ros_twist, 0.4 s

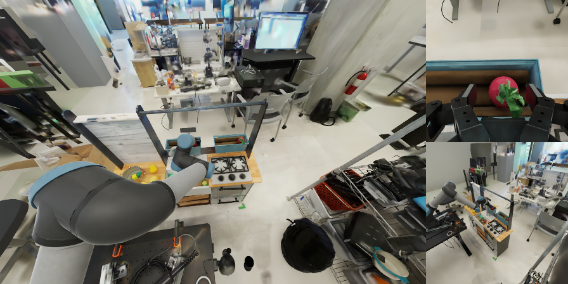R 833 -199 206, 64 0 -77, 0 -100 0, 61. Camera 247 -302 904, 63 -5 -78, -8 -100 0

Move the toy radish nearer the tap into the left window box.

twist: {linear: {x: -0.106, y: 0.001, z: 0.127}, angular: {x: 0.00, y: 0.00, z: 0.00}}
gripper: {position: 0.061}
